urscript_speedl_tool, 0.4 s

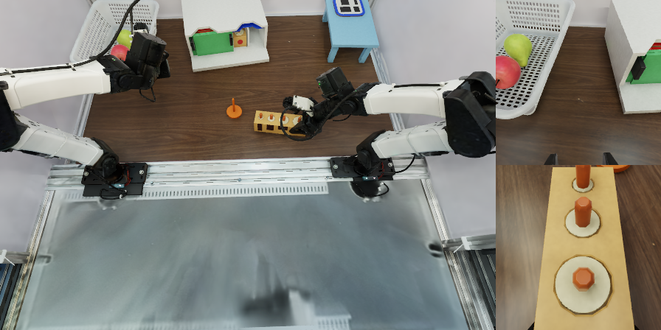R 153 700 445, -66 75 7, 15 4 99, 52. L -296 575 600, -15 51 85, 99 2 16, 30. Camera 746, 0 92 39, 100 0 0

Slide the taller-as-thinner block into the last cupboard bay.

speedl(in_tool([0.006, 0.000, -0.004, 0.02, -0.01, -0.01]), a=5) # right
rq_move(223) # right
speedl(in_tool([0.000, 0.000, 0.000, 0.00, 0.00, 0.00]), a=5) # left
rq_move(168) # left
